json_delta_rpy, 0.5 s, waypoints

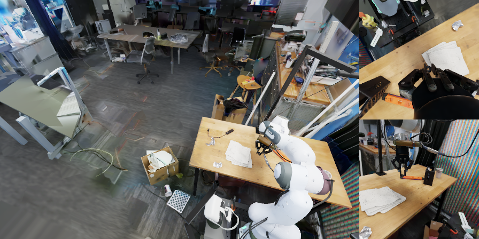R 509 41 157, -27 13 -95, 46 89 -1, 23. Camera -365 410 1286, 66 22 -72, 32 -95 0

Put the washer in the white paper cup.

{"arm": {"position": {"x": 66.7, "y": -309.4, "z": 22.2}, "rotation": {"roll": -6.0, "pitch": -10.1, "yaw": -41.5}, "grip": 0.00}}
